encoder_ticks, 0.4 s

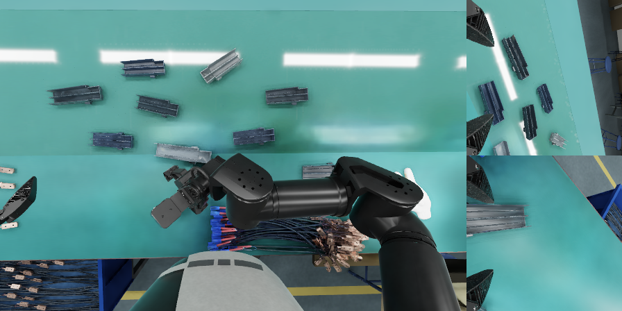R joints -42 -23 87 -120 7 46 57, 158 129 56, -31 47 -83, 80 60 4, 92. L joints 34 8 61 -141 0 44 -78, 261 448 224, 74 -30 -60, -38 -92 -2, 92. Camera 304 -24 725, -5 -2 -100, -1 -100 2
1576,1783,3033,687,2133,2572,2700,92,2432,2134,2742,445,2045,2552,1165,92

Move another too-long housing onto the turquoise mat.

1777,1758,2804,670,2034,2673,2461,92,2432,2134,2742,445,2045,2552,1165,92
